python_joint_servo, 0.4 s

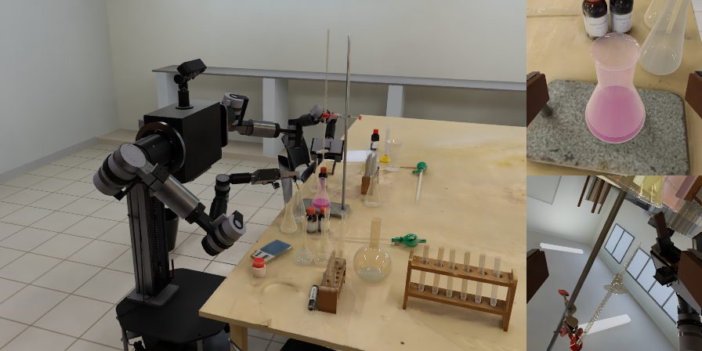R joints -46 104 -2 -99 141 -74 48, 422 118 196, 82 57 -2, -51 73 -46, 71. L joints 18 45 -29 -98 -112 63 39, 509 287 167, 8 -81 -58, -99 -10 0, 73. Camera 951 -1674 874, -32 88 -34, 94 35 0
right.servo_j([-0.811, 1.815, -0.043, -1.723, 2.465, -1.298, 0.832])
right.gripper.move(0.071)
left.servo_j([0.309, 0.781, -0.506, -1.713, -1.962, 1.098, 0.685])
left.gripper.move(0.073)

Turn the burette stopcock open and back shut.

right.servo_j([-0.804, 1.837, 0.019, -1.700, 2.508, -1.227, 0.444])
left.gripper.move(0.074)
